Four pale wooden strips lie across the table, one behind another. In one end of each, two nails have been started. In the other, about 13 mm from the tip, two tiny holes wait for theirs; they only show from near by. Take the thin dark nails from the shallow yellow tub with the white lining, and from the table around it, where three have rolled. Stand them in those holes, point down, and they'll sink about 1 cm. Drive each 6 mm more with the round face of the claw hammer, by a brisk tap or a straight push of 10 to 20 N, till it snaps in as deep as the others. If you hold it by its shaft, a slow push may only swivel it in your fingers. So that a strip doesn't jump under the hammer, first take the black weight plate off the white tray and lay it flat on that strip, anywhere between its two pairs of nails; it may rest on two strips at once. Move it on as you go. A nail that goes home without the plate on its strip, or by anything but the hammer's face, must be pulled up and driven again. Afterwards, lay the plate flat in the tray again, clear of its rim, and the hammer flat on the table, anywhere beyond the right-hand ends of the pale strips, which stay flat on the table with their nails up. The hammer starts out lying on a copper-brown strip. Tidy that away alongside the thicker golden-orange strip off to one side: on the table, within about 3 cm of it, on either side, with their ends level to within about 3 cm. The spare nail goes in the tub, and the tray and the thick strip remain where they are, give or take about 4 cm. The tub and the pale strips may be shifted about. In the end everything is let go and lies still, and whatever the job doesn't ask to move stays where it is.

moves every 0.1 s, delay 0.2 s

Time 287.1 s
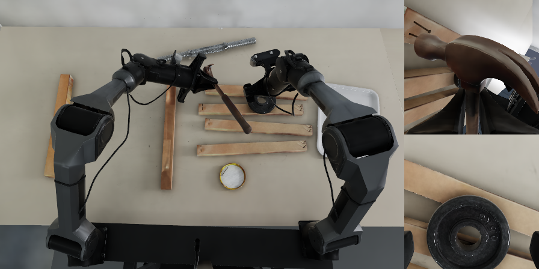C570 R549698357494597523596500529106 L509687359587549511540419542013

L499509498
L499508498
L498520490494502503490
L498529483491503505490
L498535478489504506490
L498538476488504506490
L496542476487503507490
L495545476486503507490
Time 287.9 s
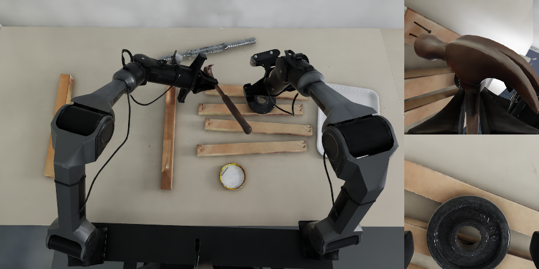C570 R549698357494597523596500529106 L509687359586549511541419541013

L494548475486503508490
L493550475485503508490
L492552474485503509490
L492551476485502508490
